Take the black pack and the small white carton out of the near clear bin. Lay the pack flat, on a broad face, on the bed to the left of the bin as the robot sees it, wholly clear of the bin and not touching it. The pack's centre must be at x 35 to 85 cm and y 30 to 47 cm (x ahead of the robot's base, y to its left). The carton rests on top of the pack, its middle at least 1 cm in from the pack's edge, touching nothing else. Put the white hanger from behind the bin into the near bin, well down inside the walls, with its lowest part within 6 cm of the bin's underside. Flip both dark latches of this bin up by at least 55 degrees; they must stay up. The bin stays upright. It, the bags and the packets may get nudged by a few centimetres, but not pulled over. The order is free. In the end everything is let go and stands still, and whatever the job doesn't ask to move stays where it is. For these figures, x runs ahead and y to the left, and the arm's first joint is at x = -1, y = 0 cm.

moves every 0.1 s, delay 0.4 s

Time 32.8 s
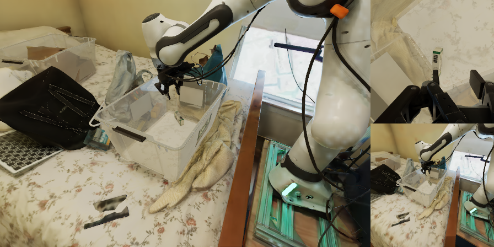C539 R495613441524596518415529456046e576499380

R499531517497501504500
R499533518497501504500
R499534520497501504500
R500537521497501504500
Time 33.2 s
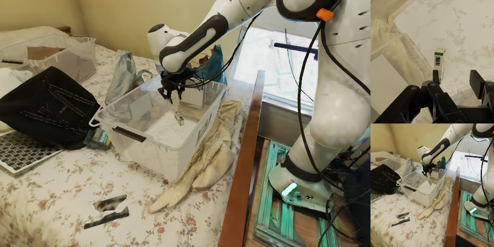C539 R497622446523596515414527457046e574503384

R499531519498501503500
R498529517498501503500
R497524515498501503500
R496521514498500504500
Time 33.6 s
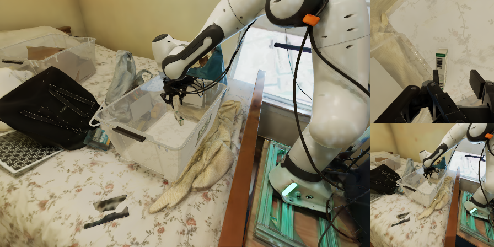C539 R499633451522597512413526458046e572508389

R497518513498500504500
R497515512499500504500
R497513510499500503500
R496511508499500503500
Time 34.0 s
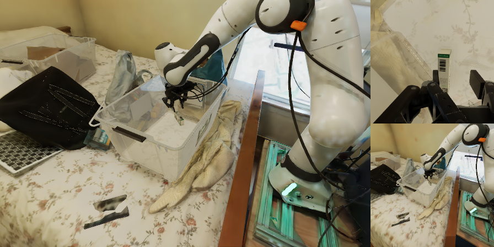C539 R501641455523597510412525460046e570512393

R496510508499500503500
R496509508499500503500
R496509508499500503500
R496507507499499503500
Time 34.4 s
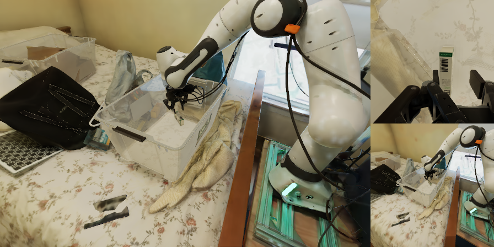C539 R501646458522597509411524461046e569515396

R496505505499499503500
R496503504499499504500
R496502503499499504500
R496501503499499503500
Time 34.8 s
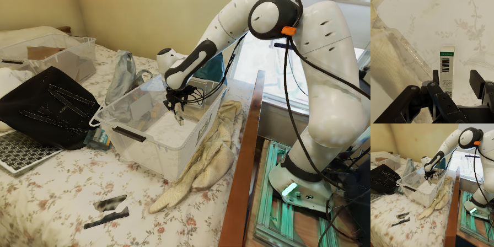C539 R501648459522597509411524461046e568517397

R496501502499499503500
R497501501
R497501500
hold
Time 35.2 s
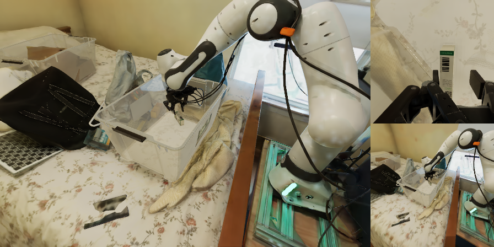C539 R501649460522597509411523461046e568518398

R499500498
R499500498
hold
hold
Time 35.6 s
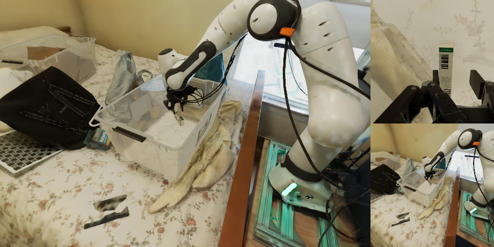C539 R501649461520598509411521460046e568518398

hold
hold
hold
hold
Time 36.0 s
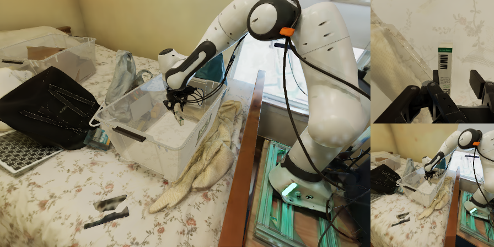C539 R500649460519598508411521460046e568518398

R504512503500499500500
R506522506500498500500
R507529508500497500500
R506526509501497500500
R505522509501497499500
R504517510502498499500
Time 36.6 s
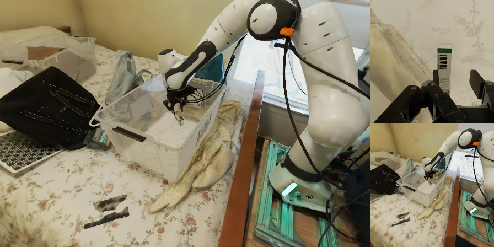C539 R500650460519598508411520460046e568519399

R503514510503498499500
R503512510503498499500
R503511510503498498500
R502509510503498498500
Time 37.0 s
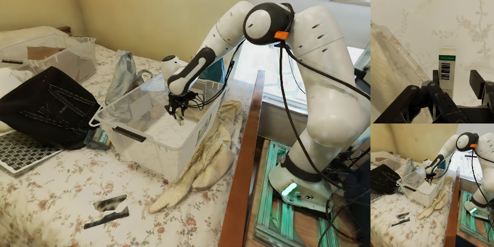C539 R502658460518598506411519458046e568522401

R502508510504498498500
R502509510504498498500
R503509510504498498500
R502507510504498498500
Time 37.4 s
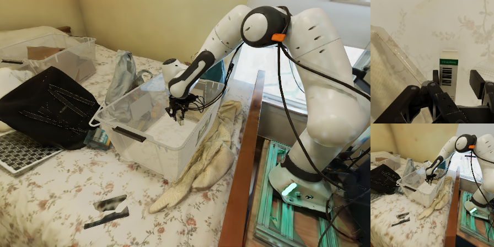C539 R503662461518598505411518458046e567524402

R501504510504498498500
R501501509504498498460
R501500509504498498460
R501500508504498498460
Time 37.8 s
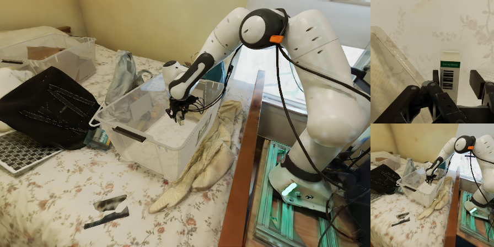C539 R503664461518598505411518458046e567526403

R501500508503498498468
R500500506503499499478
R500500504502500499482
R500500503502500499482
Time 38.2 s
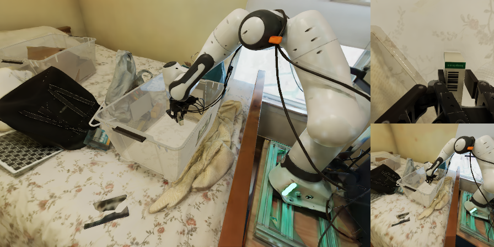C539 R503665462518598506411518458027e566526403

R500500501501501500482
hold
hold
hold
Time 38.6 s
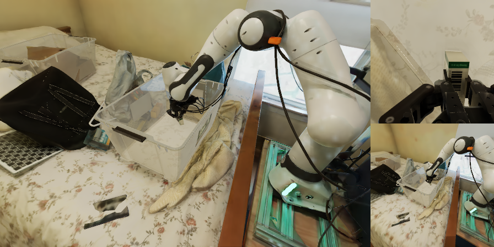C539 R504665463519598508412520456018e566526403

hold
hold
hold
hold
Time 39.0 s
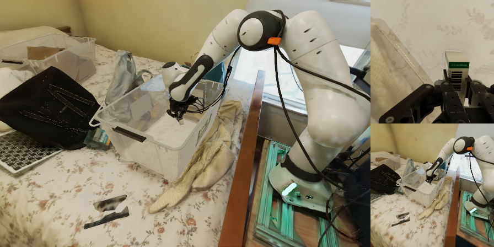C539 R504665463519598509412521457018e566526403

hold
R496477497
R491453495
R487430489
R486414481
R493430479497500498490
R494433468496497498490
R494437460495493498490
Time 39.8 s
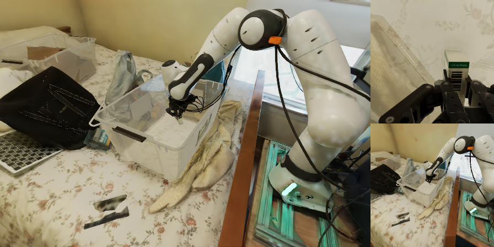C539 R501661465517598510412520457018e566525402

R492437448494486498490
R490433439493481499490
R498449449494484498490
R499452445494483498490
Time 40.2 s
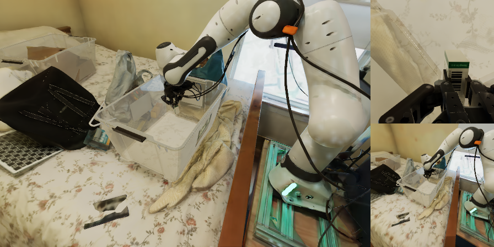C539 R495641462516598512412520457018e569515396

R499455441493481498490
R495452433492478499490
R493447427493476499490
R492444425493476499490
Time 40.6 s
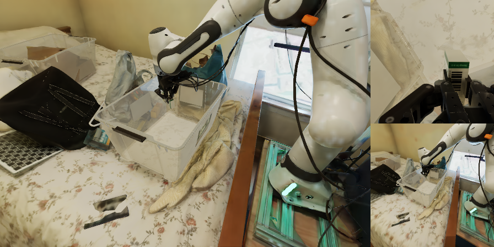C539 R488625450514598513419518444018e572507389

R500458444495482499490
R501459445495482499490
R503467450495483498490
R501469449494483498490
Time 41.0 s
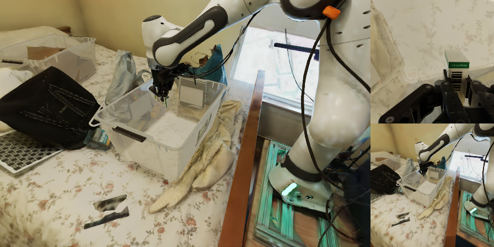C539 R482613435510599511432515429018e576501382

R499469448494483498490
R502475457495486498490
R501476457495486498490
R500477456495485498490
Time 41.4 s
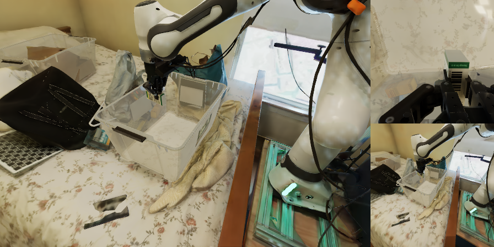C539 R477603421507599510445512418018e579496375

R498476451495484499490
R500479458495487499490
R499479457496488498490
R498480455496489498490
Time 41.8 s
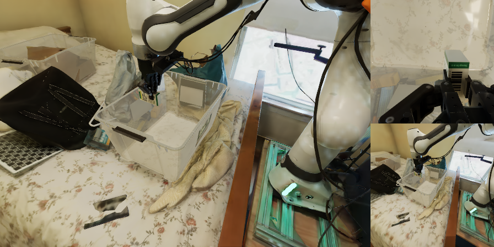C539 R474596409505599509456510411018e580494371

R495480451496488498490
R497482458496490498490
R496483457496491498490
R495484456496492498490
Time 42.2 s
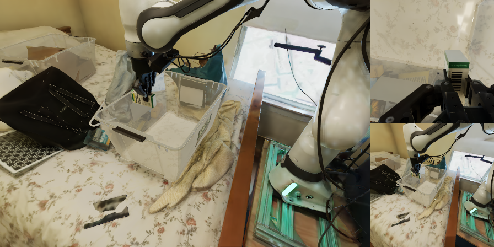C539 R470592399503600508467508406018e581493368

R493484452495491498490
R495486458496492497490
R493488456496493497490
R491491455496493497490
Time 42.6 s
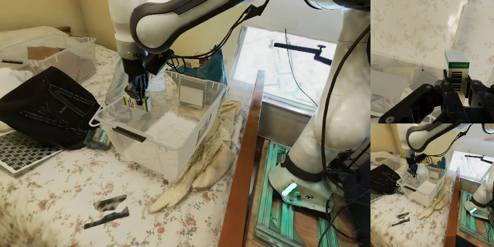C539 R466590387501600507474507404018e580493365

R488493451495493497490
R490495458496494497490
R489496458496494497490
R488497457496494497490
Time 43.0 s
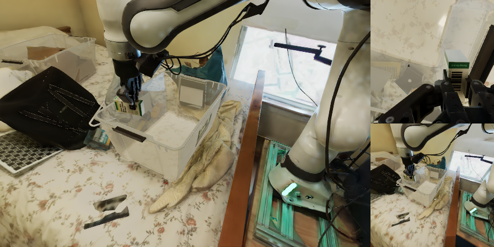C539 R463587376500600507481507402018e579493363

R486498454497494497490
R489498461497495497490
R489500461498494497490
R488503461498493497490
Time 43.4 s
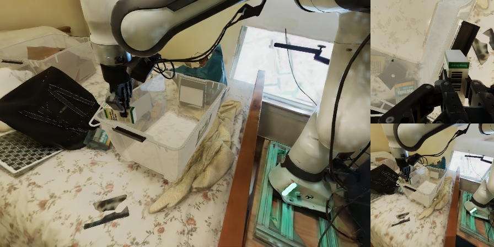C539 R458587364500600505487505401018e576494362

R486505458499492497490
R489504464499494497490
R489509465499493498490
R489513465499493498490
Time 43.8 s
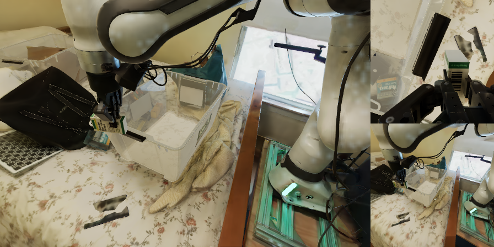C539 R454587352499600502493502400018e572497361

R487518463499491498490
R489515469498493498490
R488521471498495499490
R488527475499497500490
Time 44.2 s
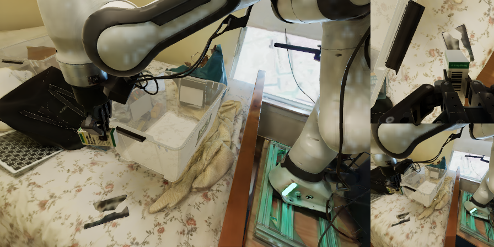C539 R450591341499600501500501400018e567500359

R487533475
R490528479
R491532483
R492534489
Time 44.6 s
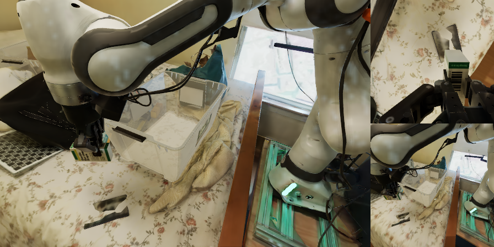C539 R447597332500600500506500400018e561504358

R493539492
R494533494
R496535495
R498537497
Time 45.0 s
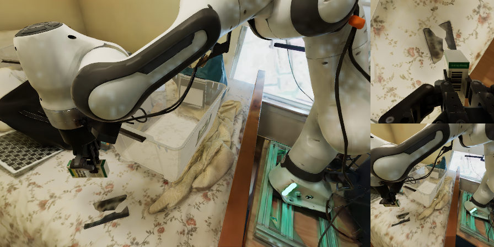C539 R445608326500600500507500400018e556508358

R499541498
R500534499
R501536499
R502538500
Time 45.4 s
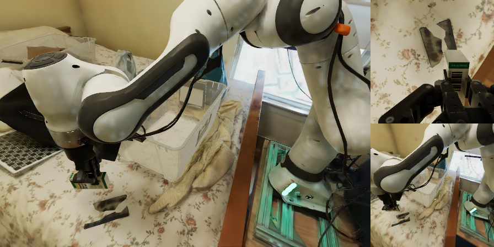C539 R444620325500600500507500400018e552513358

R502542500
R503535500
R502535499
R502531499
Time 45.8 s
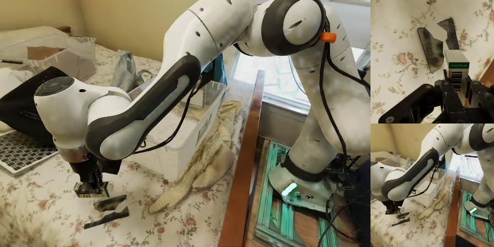C539 R443632325500600499507499400018e548518358

R501529500
R501526500
R500521500
R499512500
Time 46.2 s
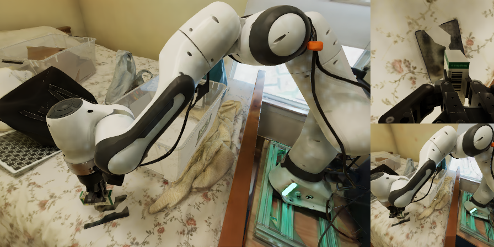C539 R444644325500600499507499400018e545524358

R498509499
R497506499
R497506499
R497507500
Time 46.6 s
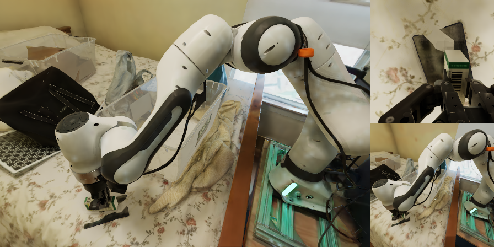C539 R445653325500600499507499400018e542528358

R497508500
R496508500
R496508500
R496504500
